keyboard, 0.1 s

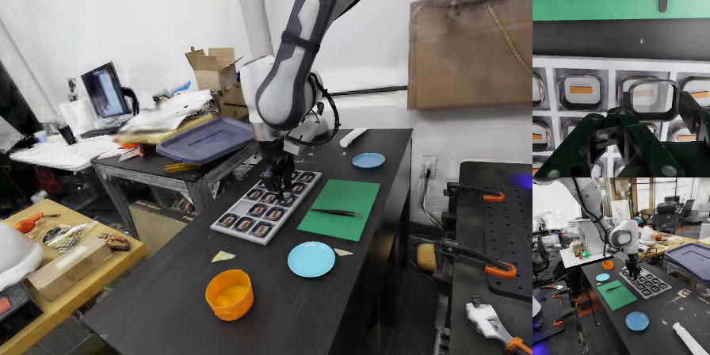R -39 402 654, 0 100 0, -51 0 -86, 48. Camera 450, -10 47 88, 98 22 0

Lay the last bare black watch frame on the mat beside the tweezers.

> d25 f1 s5 x40
